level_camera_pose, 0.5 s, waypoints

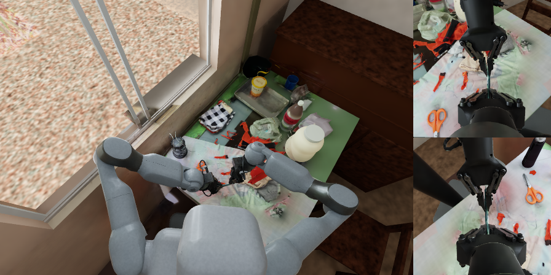R 134 1178 322, -29 94 -20, -26 13 96, 8. L 92 1183 310, 54 83 15, 27 0 -96, 8. Camera 1305, 1 89 46, 100 -1 0
R534794331471594480474513596008 L523796327554583515527500404008

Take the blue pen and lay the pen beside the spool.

R534794331471594480474513596028 L523795327554583515527500404000
